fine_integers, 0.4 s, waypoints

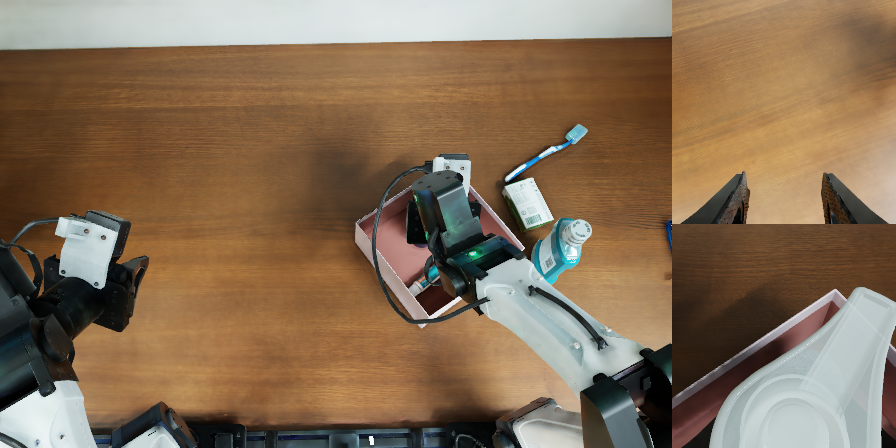R 358 -145 118, 71 -2 -70, -3 -100 0, 43. L 224 272 250, 70 -24 -68, -32 -95 0, 35. Camera -1 7 920, 37 0 -93, -1 -100 -1
35813,-14490,11751,28875,-342,12040,4338,22406,27228,24985,27232,-4486,11984,3482

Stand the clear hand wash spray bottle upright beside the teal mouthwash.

36043,-14444,16306,28830,-425,12325,2982,22397,27209,25000,27221,-4490,11973,3544
